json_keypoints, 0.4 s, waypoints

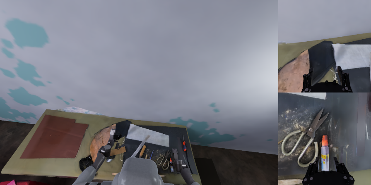R 293 -348 62, 27 -1 -96, -3 -100 1, 41. L 532 240 205, 84 -19 -50, -23 -97 0, 68. Camera -61 2 1454, 70 1 -71, 3 -100 1
{"right": {"points": [260.7, -346.3, 177.8, 293.5, -317.7, 61.9, 291.6, -378.5, 62.3]}, "left": {"points": [431.1, 263.1, 265.1, 522.4, 197.0, 205.1, 542.3, 282.5, 205.3]}}

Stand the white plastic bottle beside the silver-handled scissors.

{"right": {"points": [286.6, -319.3, 241.4, 326.2, -282.6, 127.2, 321.3, -361.3, 127.4]}, "left": {"points": [431.1, 263.1, 265.2, 522.4, 196.6, 205.2, 542.4, 282.9, 205.4]}}
